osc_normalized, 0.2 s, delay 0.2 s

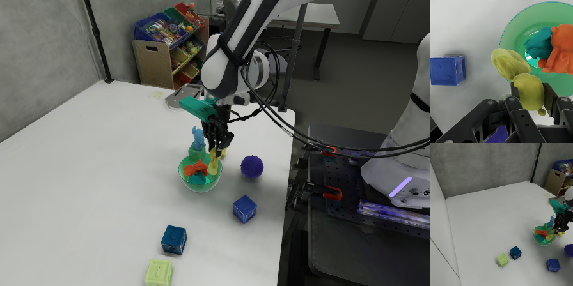R 506 29 157, 0 22 -97, 80 -59 -13, 32. Camera 347 554 663, 22 -73 -65, -96 -29 0

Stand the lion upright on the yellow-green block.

[-0.001, -0.003, -0.001, 0.000, 0.000, 0.000, 1.00]
